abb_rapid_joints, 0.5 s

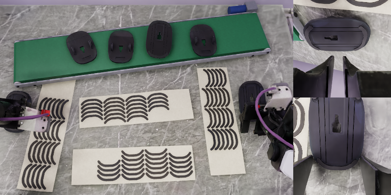R joints -17 81 20 22 -19 -14, 315 -350 21, 80 10 -59, 11 -99 -1, 81. L joints 10 77 48 -44 5 105, 279 375 78, 31 -3 -95, -94 10 -31, 16. Camera 2 -5 863, 39 -1 -92, 3 -100 2
T_ROB_R: MoveAbsJ [-16.8,81.4,20.1,22.2,-18.9,-14.3], vmax, fine, tool0;
T_ROB_R: g_MoveTo 80.9;
T_ROB_L: MoveAbsJ [10.4,76.7,47.7,-43.6,4.7,105.5], vmax, fine, tool0;
T_ROB_L: g_MoveTo 15.8;

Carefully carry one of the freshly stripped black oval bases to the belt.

T_ROB_R: MoveAbsJ [-16.9,81.7,20.4,23.0,-18.8,-14.6], vmax, fine, tool0;
T_ROB_R: g_MoveTo 71.5;
T_ROB_L: MoveAbsJ [13.0,73.5,35.7,-36.6,6.0,111.1], vmax, fine, tool0;
